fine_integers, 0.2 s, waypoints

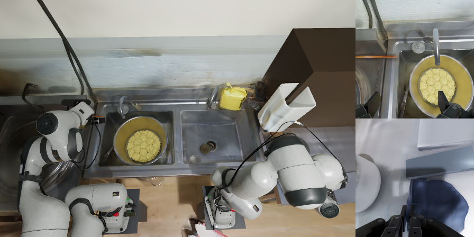R 49 -781 80, 41 -34 -85, -91 -21 -36, 9. L 352 360 389, 50 0 -87, -2 -100 -1, 89. Camera -104 -33 1236, 47 -3 -88, -4 -100 1
4925,-78129,7982,-22732,19687,-8615,906,35158,36009,38905,-30325,332,-8068,8923

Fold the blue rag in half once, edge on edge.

2329,-77046,8566,-20120,19426,-11541,35,35159,36009,38909,-30324,333,-8069,8924
